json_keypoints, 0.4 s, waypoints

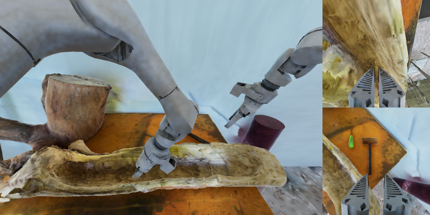R 380 -343 206, 30 17 -94, 74 -66 12, 60. L 195 135 46, 4 48 -88, -95 28 10, 12. Base. Camera -117 24 581, 87 -1 -50, -1 -100 1
{"right": {"points": [343.4, -363.2, 318.7, 350.5, -316.7, 201.3, 409.5, -369.7, 211.0]}, "left": {"points": [190.0, 78.0, 150.9, 180.0, 139.7, 47.2, 210.7, 130.7, 43.9]}, "base": [0.0, 0.0, 0.000]}

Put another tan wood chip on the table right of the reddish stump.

{"right": {"points": [343.4, -363.3, 318.6, 350.2, -316.6, 201.2, 409.6, -369.9, 211.0]}, "left": {"points": [189.3, 78.1, 146.9, 179.7, 139.6, 43.1, 210.1, 130.7, 39.9]}, "base": [0.0, 0.0, 0.001]}
